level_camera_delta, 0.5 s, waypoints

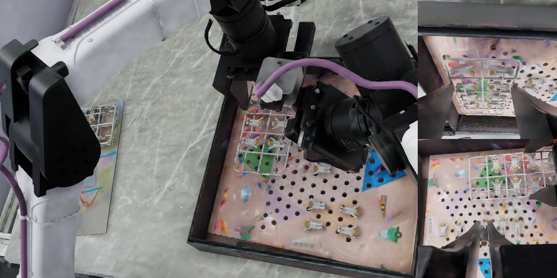R -131 632 308, -81 52 25, 30 1 95, 10. L -187 664 412, -2 100 2, 96 2 -26, 76. Camera 718, -35 82 45, 92 39 0

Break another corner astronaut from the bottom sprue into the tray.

R536541493503497499490 L497466495499495497460
